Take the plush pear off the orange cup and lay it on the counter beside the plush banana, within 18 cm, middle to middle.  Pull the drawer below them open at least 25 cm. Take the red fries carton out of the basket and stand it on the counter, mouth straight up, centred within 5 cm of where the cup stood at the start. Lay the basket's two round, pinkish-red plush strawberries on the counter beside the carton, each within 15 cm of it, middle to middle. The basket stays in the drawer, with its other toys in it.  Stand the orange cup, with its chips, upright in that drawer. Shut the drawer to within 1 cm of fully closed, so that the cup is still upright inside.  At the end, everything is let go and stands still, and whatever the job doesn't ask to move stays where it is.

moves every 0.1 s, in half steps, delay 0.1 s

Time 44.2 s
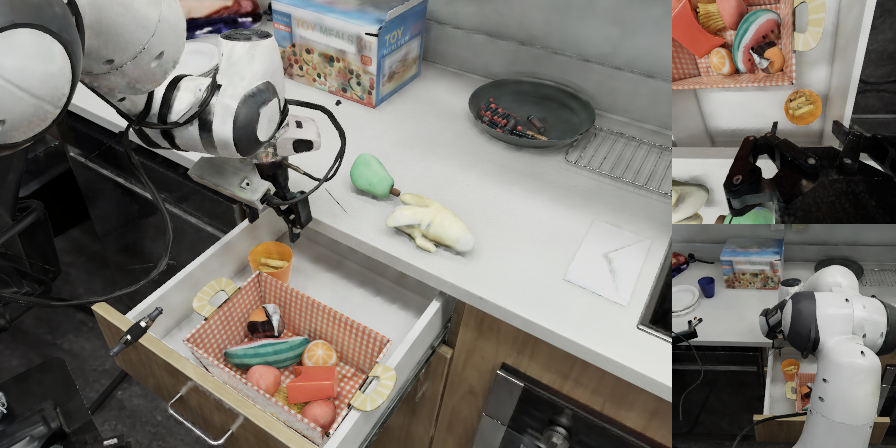C541 R475656424504600498417504555088e435528332

R524464381472464511495
R530476365467456511491
R538480358465452509495
R542478354464450508492
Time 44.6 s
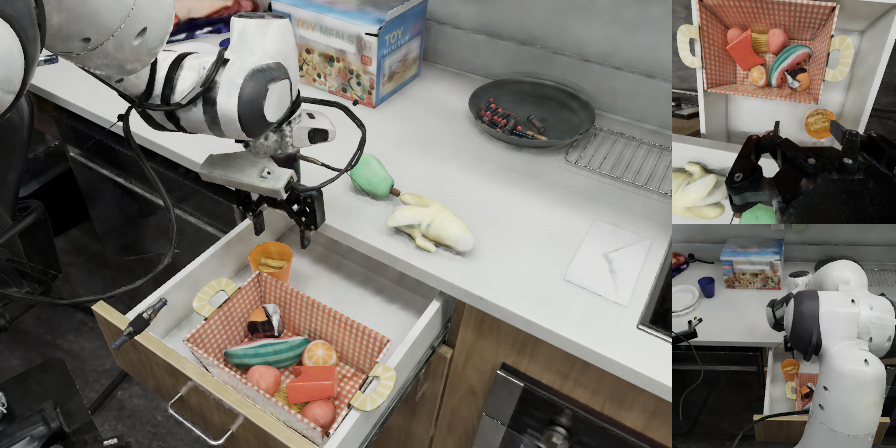C541 R481652407503599484408509538078e433524327

R547476353464448505500
R545486357466450506494
R542496360468454506500
R534530375476462505500
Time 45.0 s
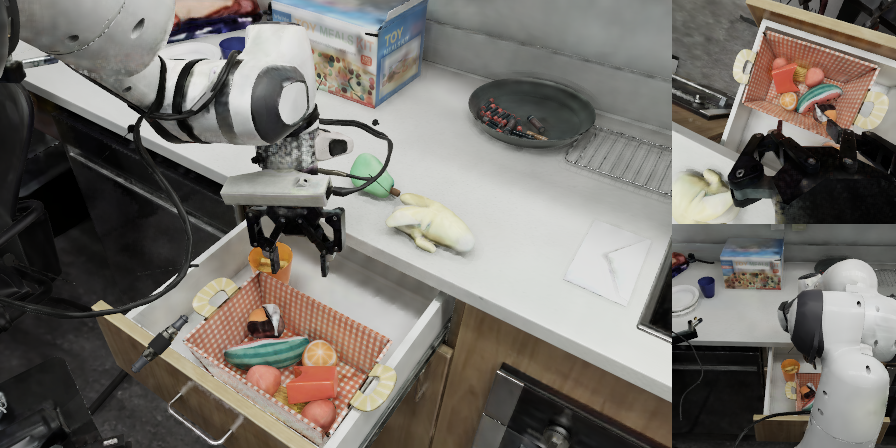C541 R489650387508594468402513514071e433522323

R526558387480470504500
R514574413488480505500
R507582438494486505500
R502570463500490506500
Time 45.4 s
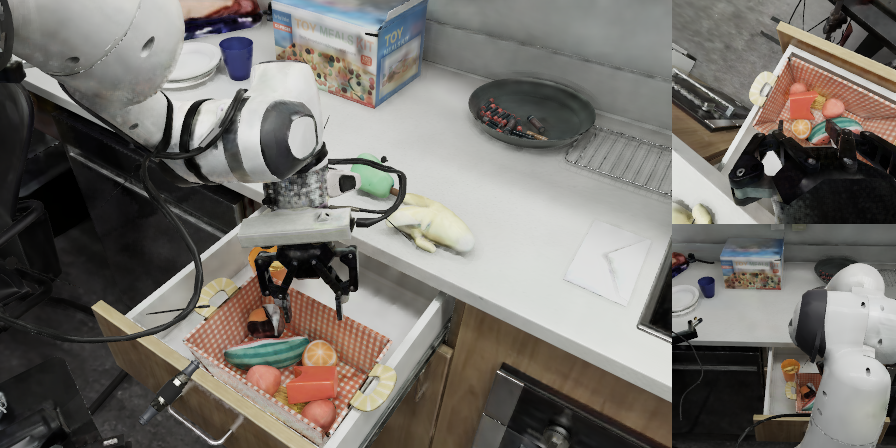C541 R493658372511591460401513503071e434522322

R502556477500492506500
R502536490501496504500
R500520497
R501512502
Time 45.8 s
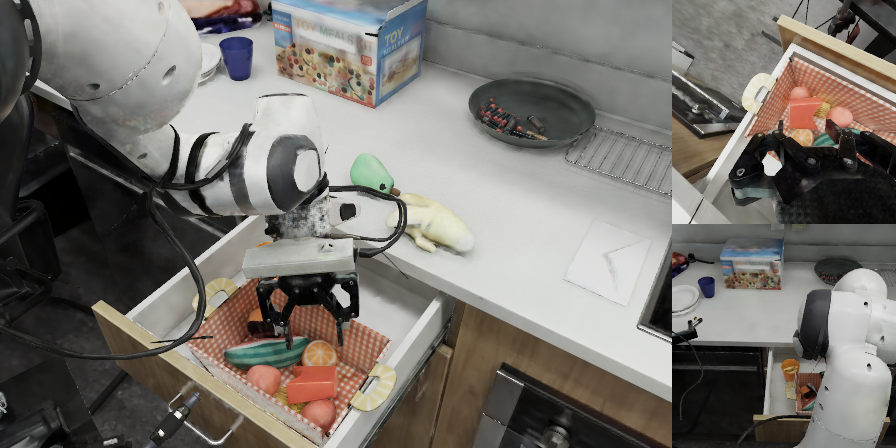C541 R494664369511591460401512501071e436524322

R501510502
R501510502
R501510502
R500508500
R500508500
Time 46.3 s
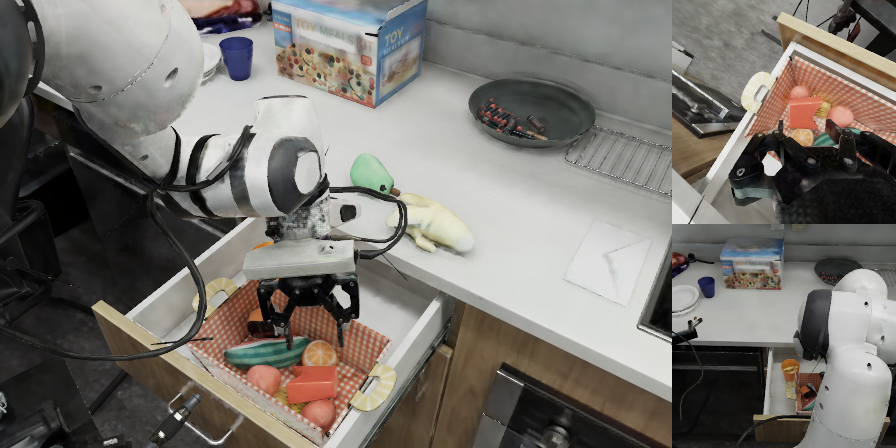C541 R494665370511591461401512501071e437524323

R500504500
hold
hold
hold
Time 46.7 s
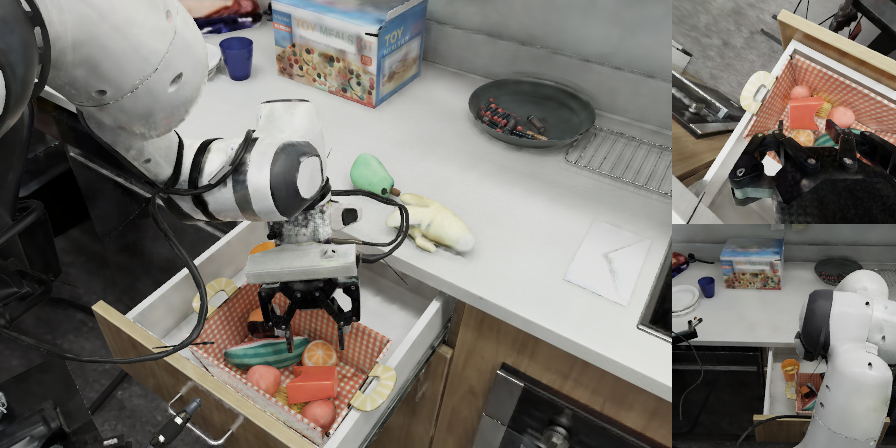C541 R494665369510591461401511501071e437524323

hold
hold
hold
hold
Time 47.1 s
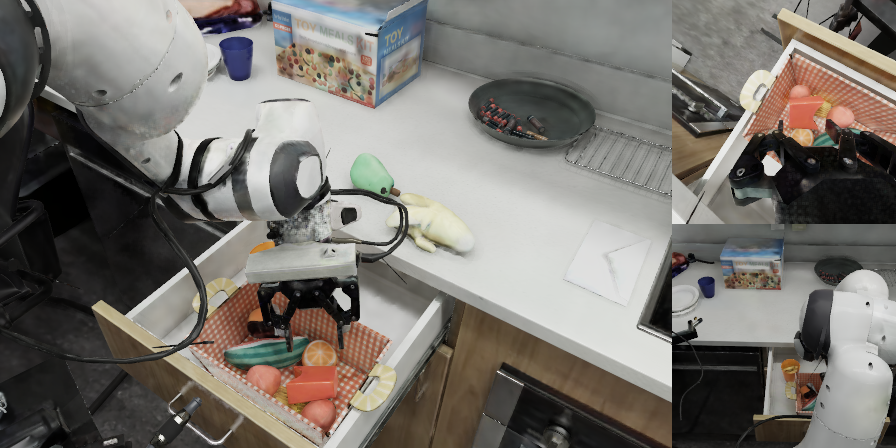C541 R494665370510592461401511500071e438524323

hold
R500508497
R499518493499500498500
R499538487497500497500
R497556481498502494500
R499564477498504494500
R500566476498504494500
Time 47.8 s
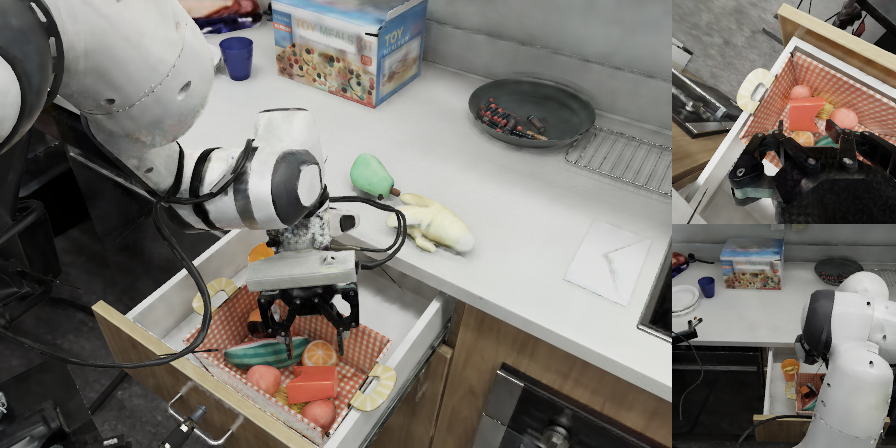C541 R494671368511591460401512499071e440526324

R504558478499504496500
R506550479499504496500
R505540482499504496500
R504534486499504496500
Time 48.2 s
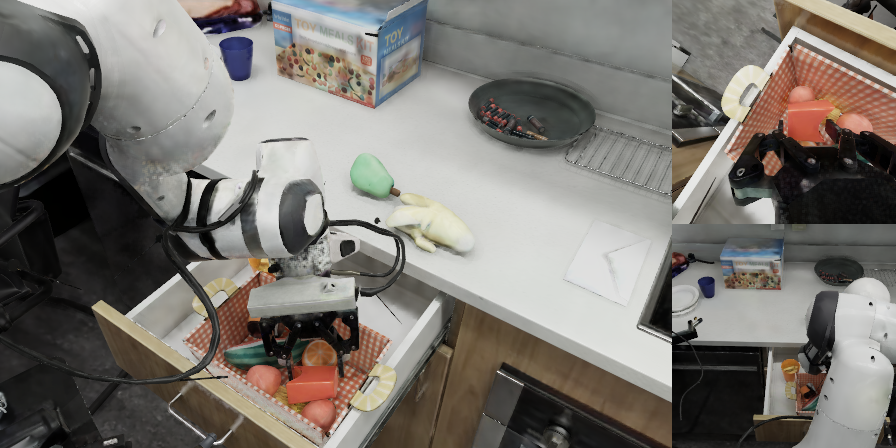C541 R494678365511591460401512499071e443529325

R503522492500504494500
R502514496500504494500
R500508497499504496500
R500504497499504496500
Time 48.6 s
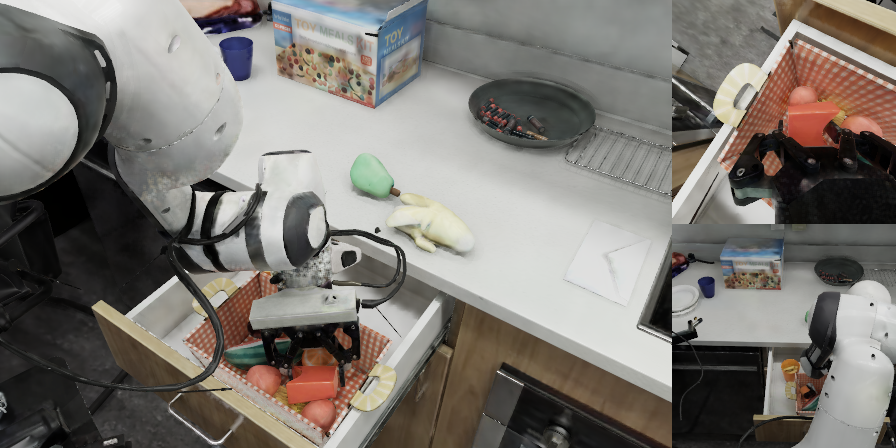C541 R494681364511591460401512499071e444531326

R500504497499504496460
R500504497499502496460
R500502497500502497460
R499502498499500498460
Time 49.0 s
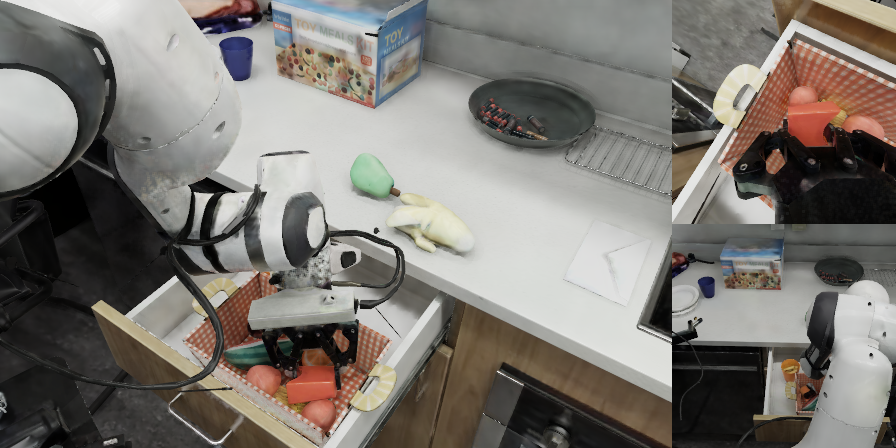C541 R494681364512591460401514501052e444531326

R500500497500500500460
R500500497500500500460
R500500497500500500460
hold
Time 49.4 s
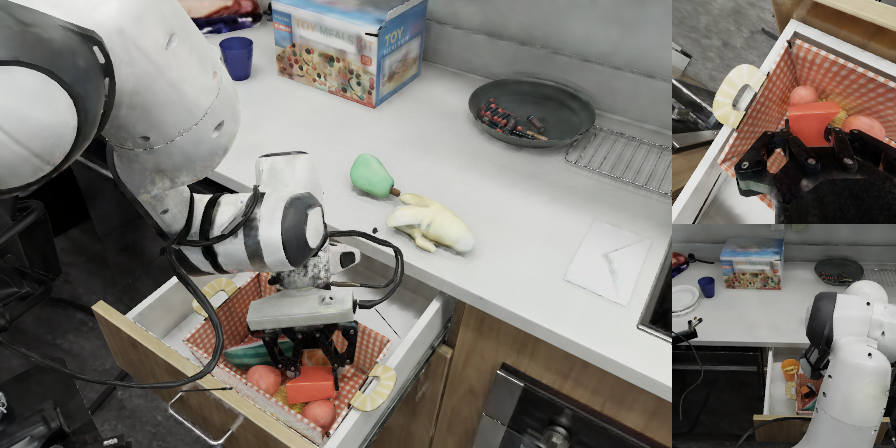C541 R495681364513591459401514501052e443530326

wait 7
R498490504
R497480508
R493450522
R489422533
R481378548
R475346559
R473326572501500504490
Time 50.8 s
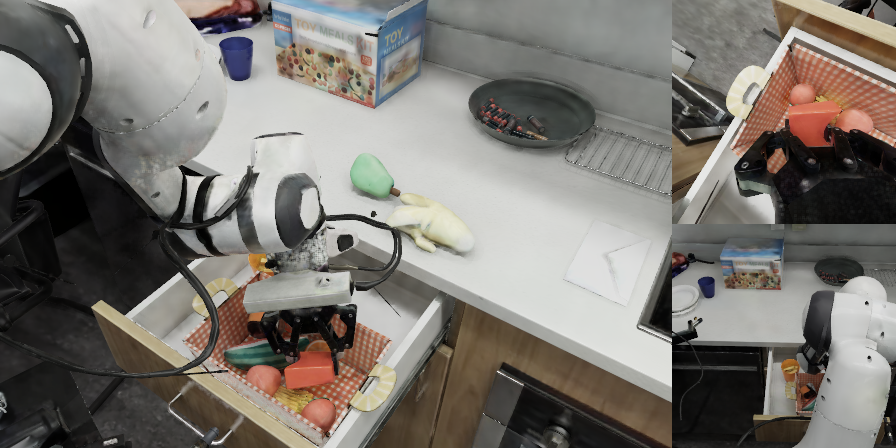C541 R494670369514591460401516501052e438526324

R472318580502500506490
R471336600511500509490
R472358617519498513490
R474396637530498516490
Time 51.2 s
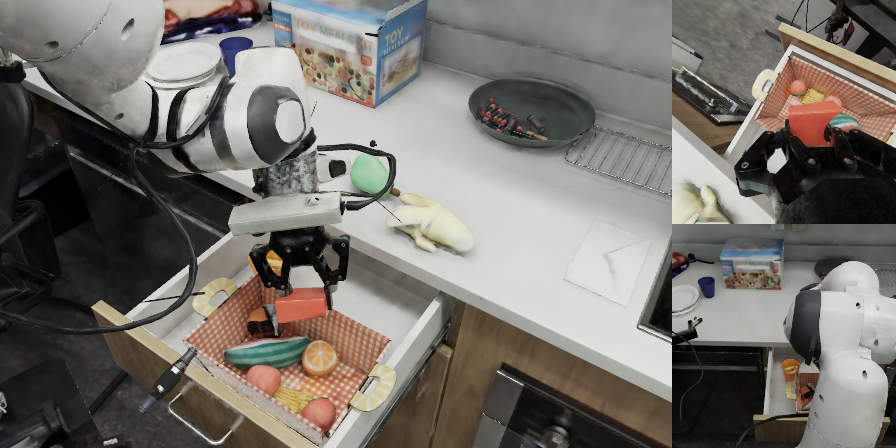C541 R491647382515592465401516502052e430520321

R476426649536498519490
R480448656540498521490
R483460666544498520490
R486468672547496520490
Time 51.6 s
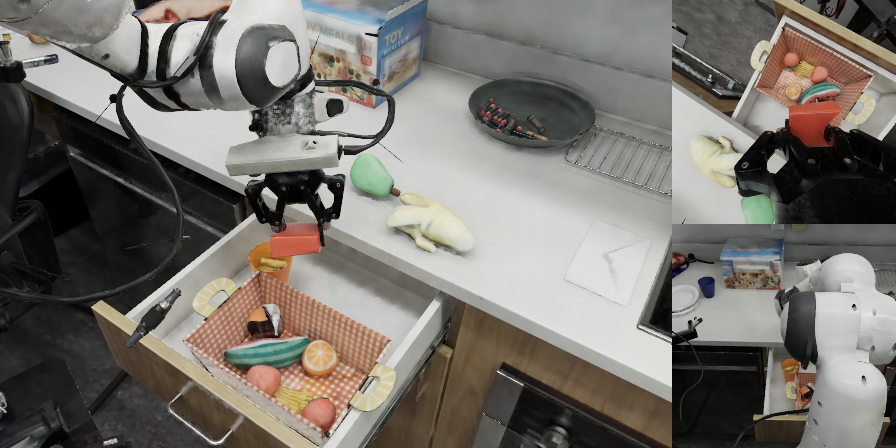C541 R489636402510598482401511505052e428519321

R487472676548496522490
R488474675548496522490
R491472672547496523490
R492490658541496520490
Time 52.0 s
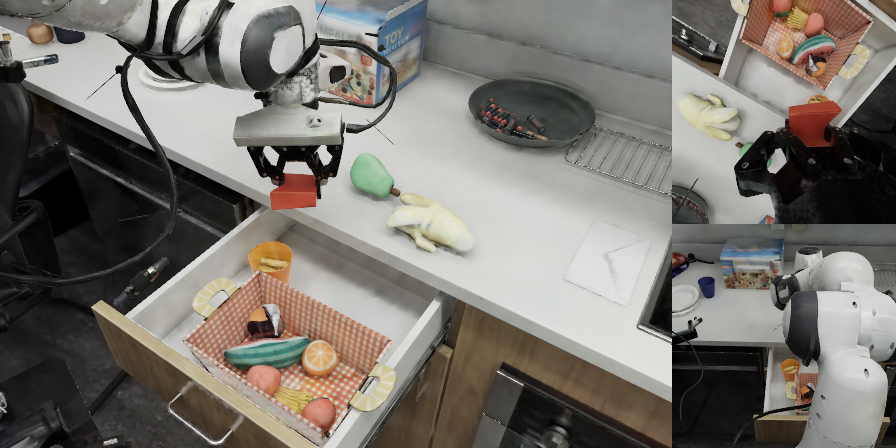C541 R487632425504600505400503506052e431522325

R493506647534496518490
R493542631523496514490
R490570623516496512490
R492580603512498511490
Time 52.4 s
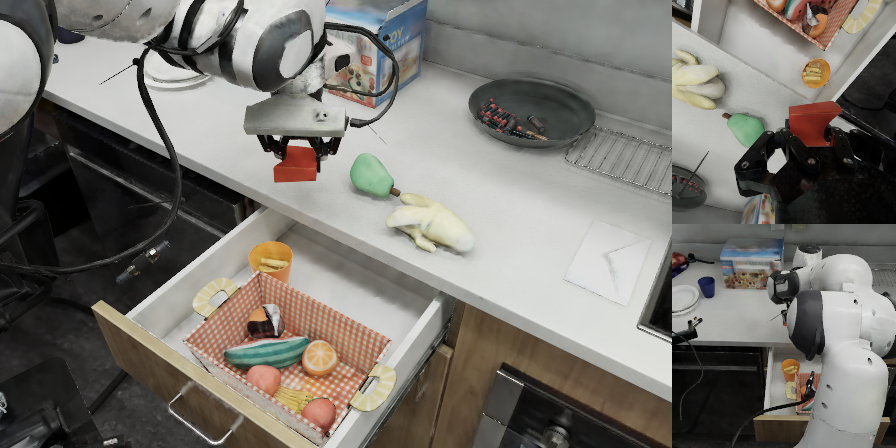C541 R486636441499598518400498505052e436528330

R494582585508498509490
R503564558504500505490
R509544540
R511520528
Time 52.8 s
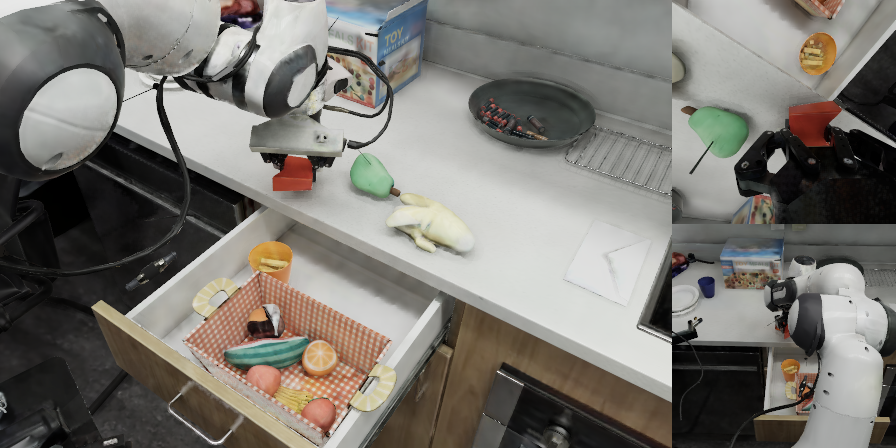C541 R484648449496598520400495504052e441535336

R510504523
R509496519503500500523
R507494517503500500523
R506496516501500502523
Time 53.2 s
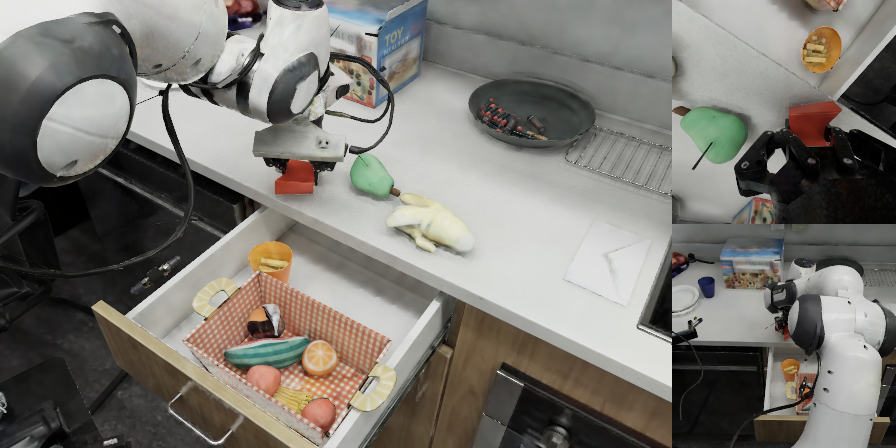C541 R484649450496598520400495504058e442537337

R505496514501500502516
R503498513500500500507
R501500510
R498502504
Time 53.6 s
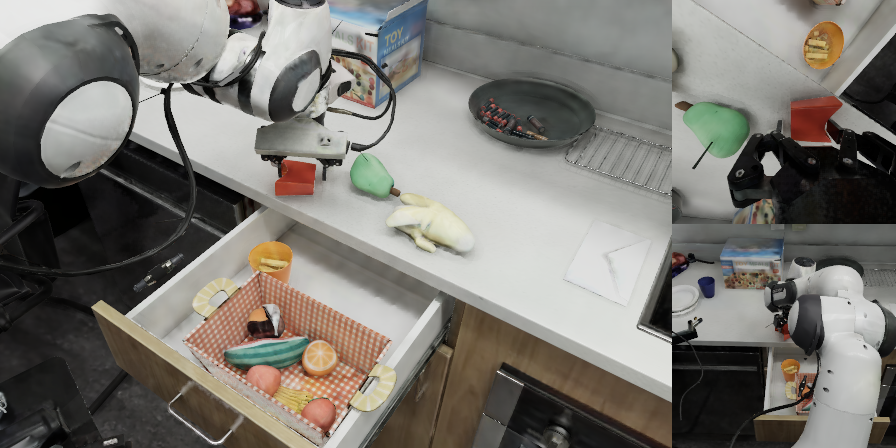C541 R485648452497598522400495505075e442538338

hold
hold
R499500496
R500498497
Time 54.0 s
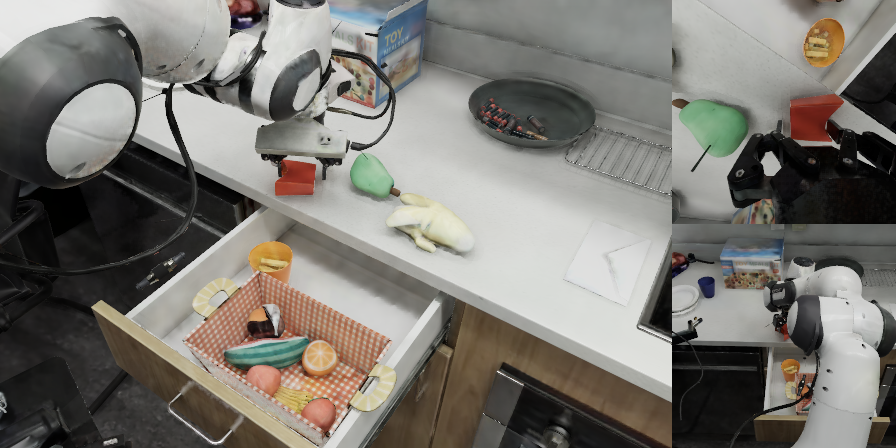C541 R485649452496598521400495504075e442538339

hold
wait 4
R499488498
R499476498
R499454498
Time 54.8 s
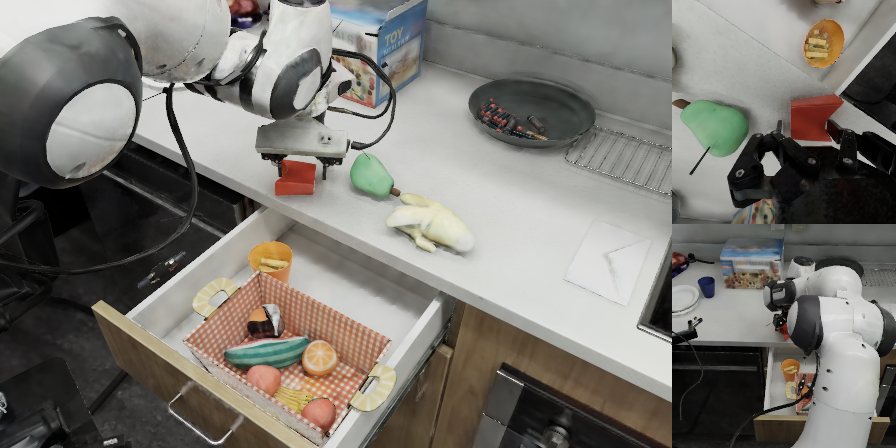C541 R485648452496598521400495504075e442538338

R497434497
R493436495502512499500
R488446495503522500500
R479466494505540496500
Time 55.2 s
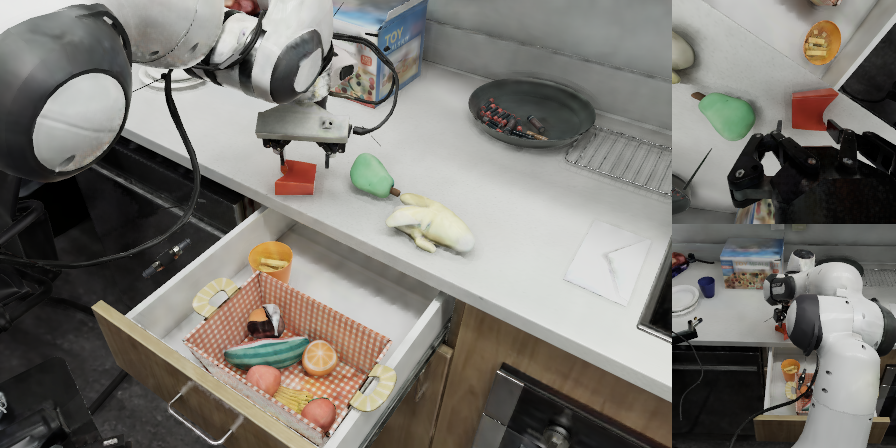C541 R487640453498598521400497509075e439536338

R475484490505554493500
R474492486508572488505
R474494483510582484500
R474494480511586482505
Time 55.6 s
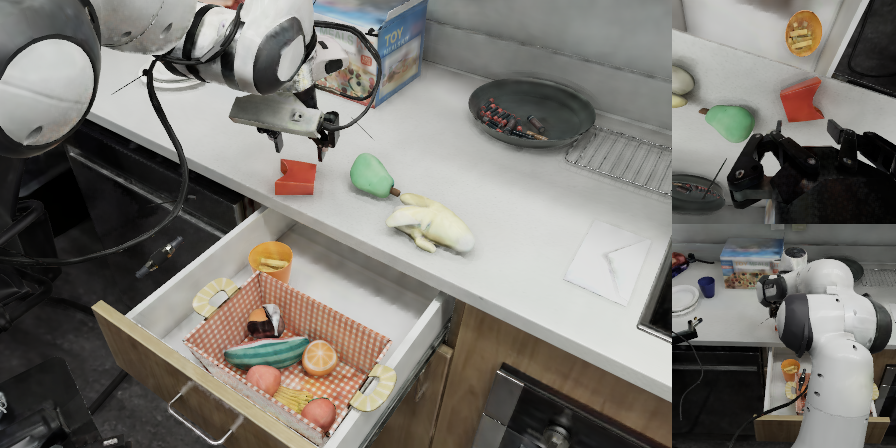C541 R484639455509597522409499541079e433533339

R475490477511588482500
R475490477511588482500
R476490476512590484500
R476492479512590484500
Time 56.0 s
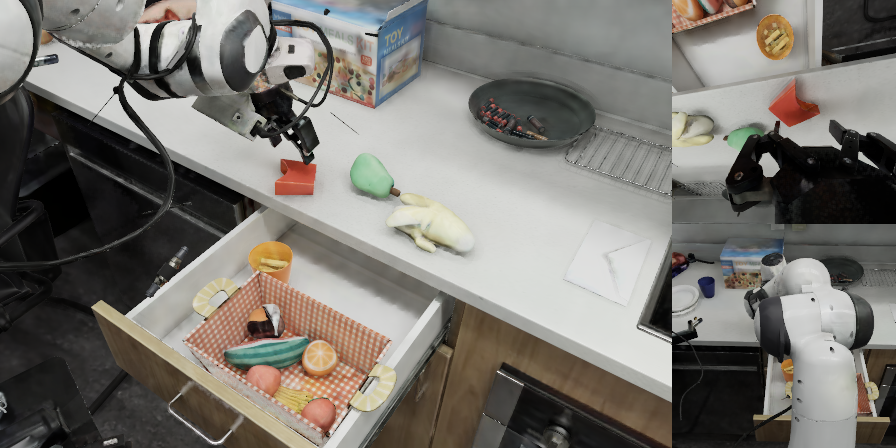C541 R481638454527595518437504577081e424530342

R476494479511590485500
R477496477509584486506
R481496482508578485506
R488496489507564486505
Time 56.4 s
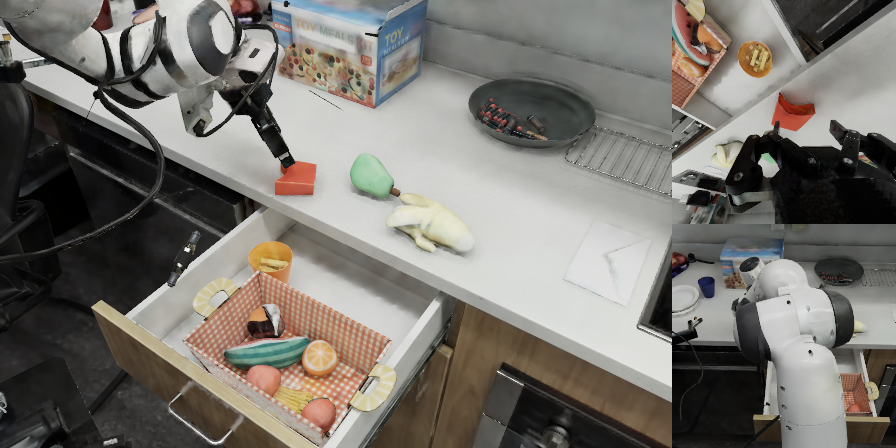C541 R477637452540591507477502597087e416529345

R492498494505554490500
R499506498503538492500
R503510500502528496500
R504512502500514497500
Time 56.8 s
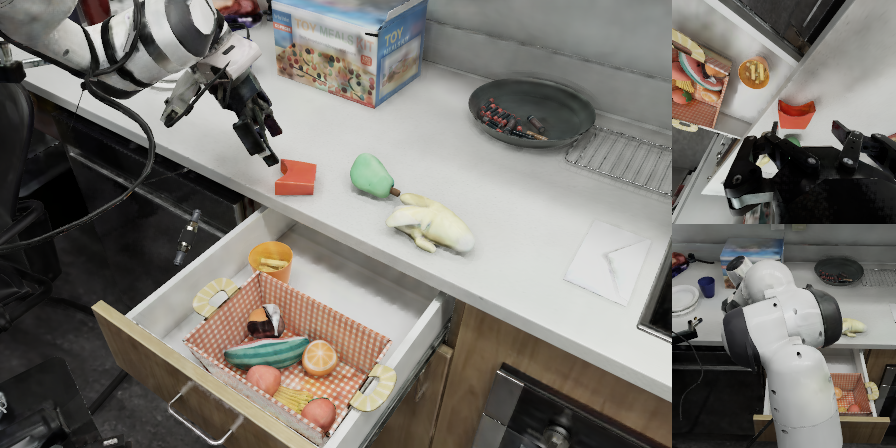C541 R476635451545589500501500600087e412530347

R504512502499506498500
R501512502
R500512500
R497512500
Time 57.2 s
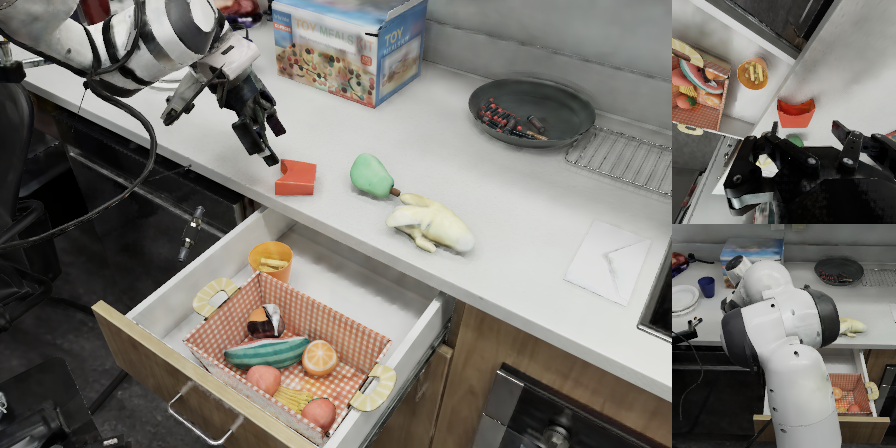C541 R477636452545589498505499600087e412531348

R497512500
R497508500
hold
hold
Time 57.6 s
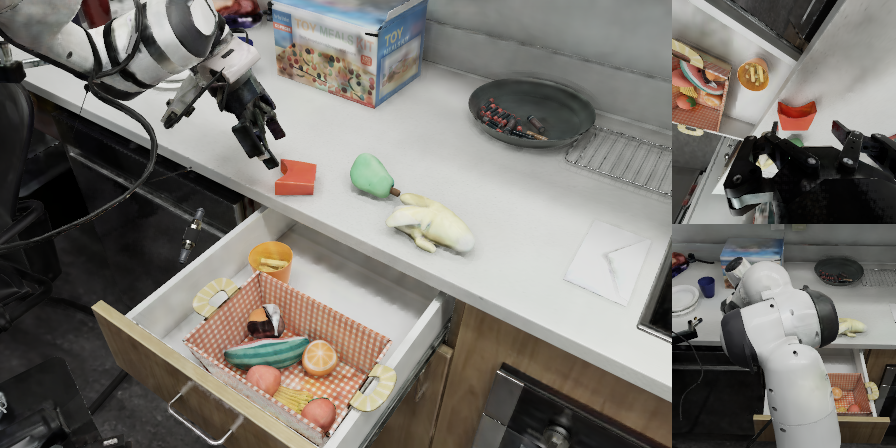C541 R476637452545589498504500600087e412532348

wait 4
R505510493
R512520489
R521536484502500499500
R528552481
R529558485
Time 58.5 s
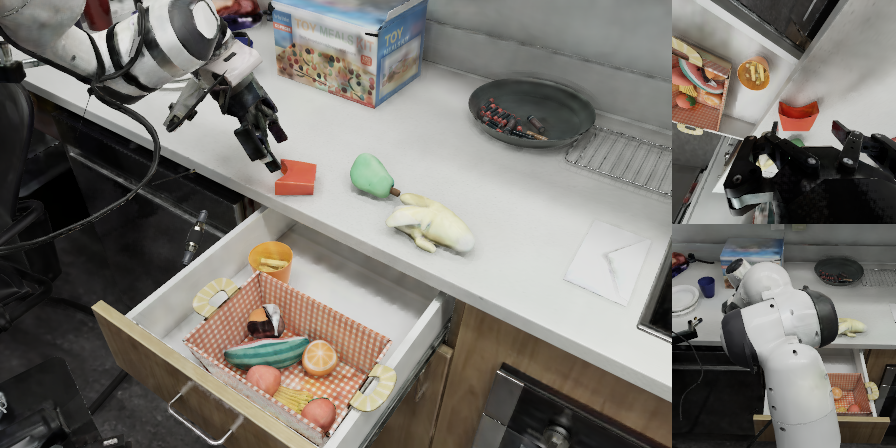C541 R478640451546589497504501600087e413533349

R529558488
R525548492
R520538496
R513524497
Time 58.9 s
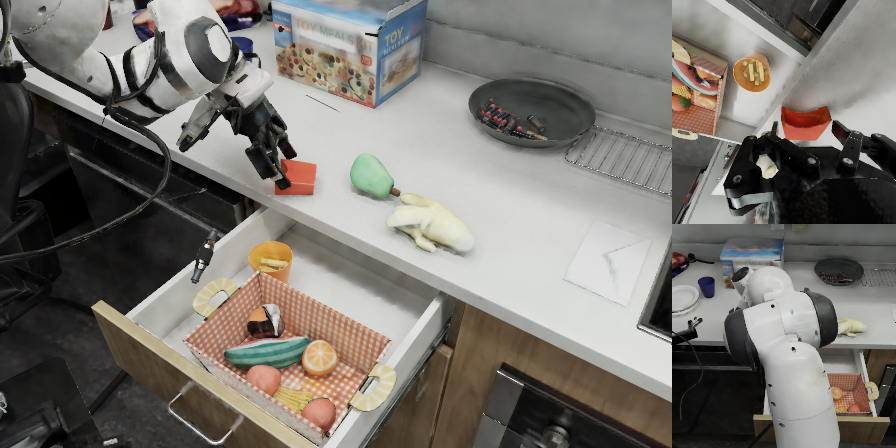C541 R482648449546589496505502600087e414535351

R509512498
R506506500
R506502500
R506502500506500500460
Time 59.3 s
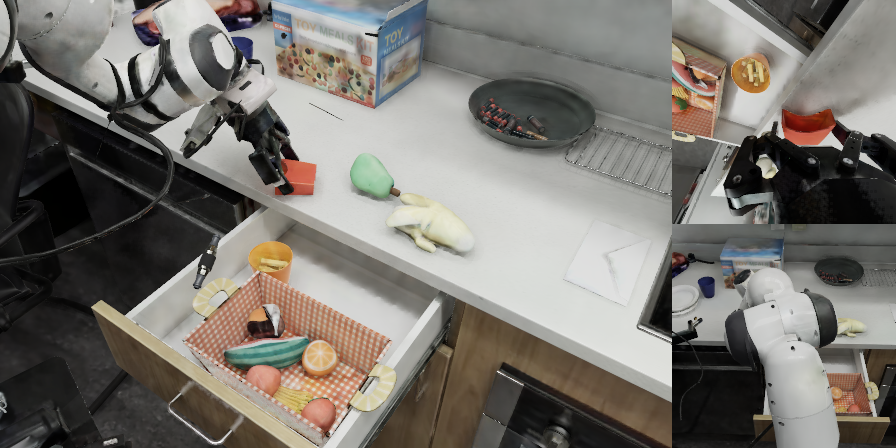C541 R482649449546589496505502600087e415536352

R506502500506500500460
R503504497504500502460
R500504494501500502460
R498504494501500502460
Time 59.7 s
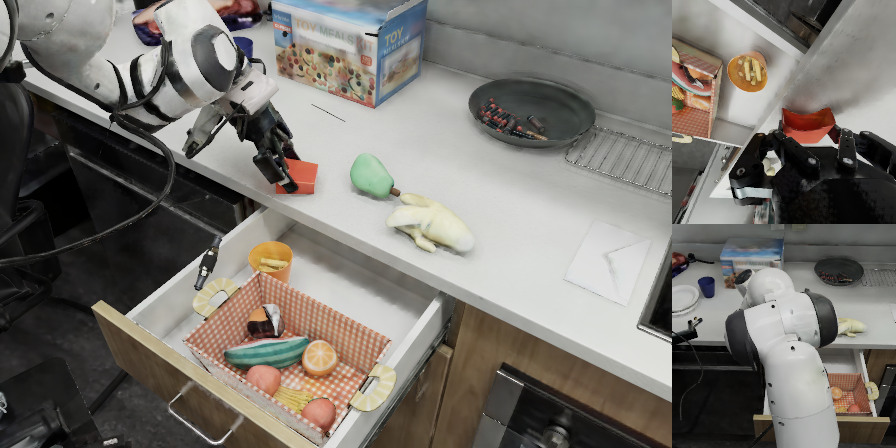C541 R483648450546589499504499600070e415536352

R496504493501500502460
R496504493498500501460
R495504491
R495504491
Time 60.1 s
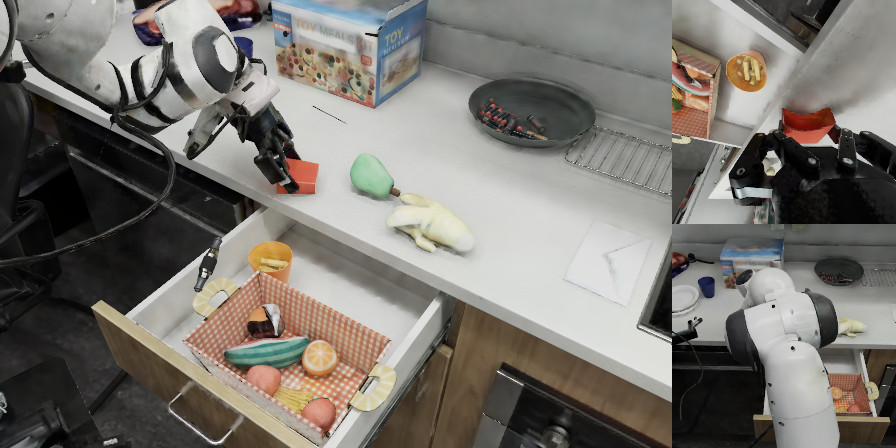C541 R483649450546589499504499600070e415536352

R495504491
R496504493
R495504494
R496504495
R496504495
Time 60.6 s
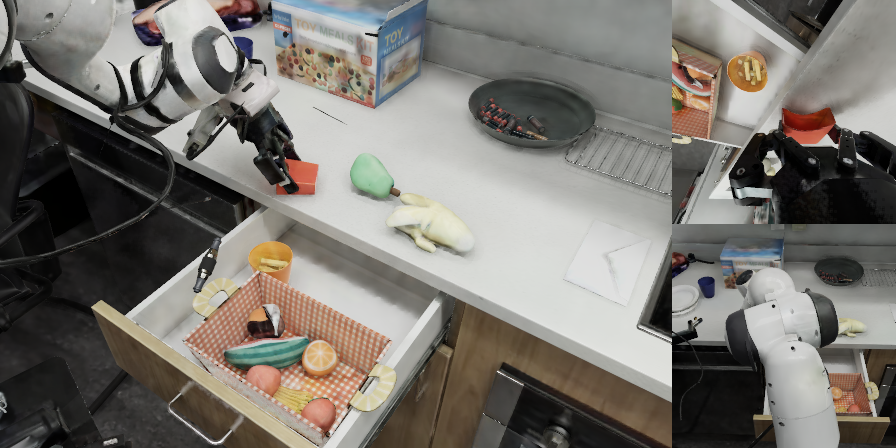C541 R483649449546589499504499600070e415535351

R496504495
R497504497
R497504497
R497504497
R497504497
R497504497
R497504497
R497504497
R497504497
R497504497
R497492497
R497480497
R496458498501502504490
R494438502504504507490
R489436509514512522490
R485440516522518534490
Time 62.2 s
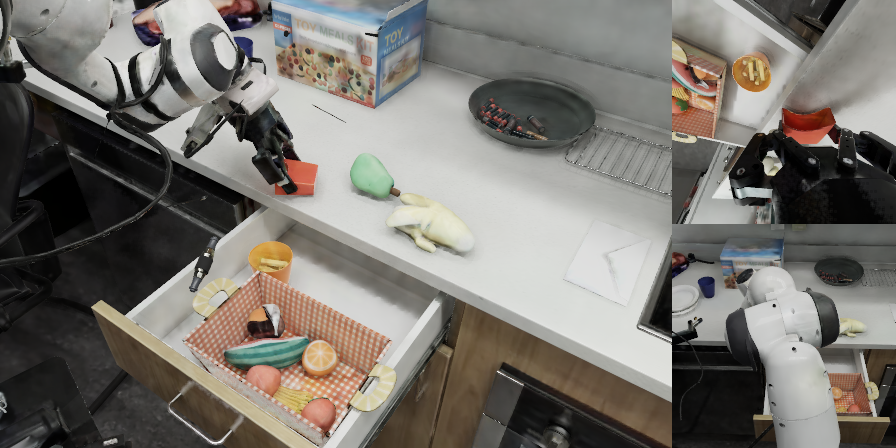C541 R482646448543590498508498600070e416534349

R482452519531526550490
R480460520539532559490
R479466524544536568490
R480466528548538570490
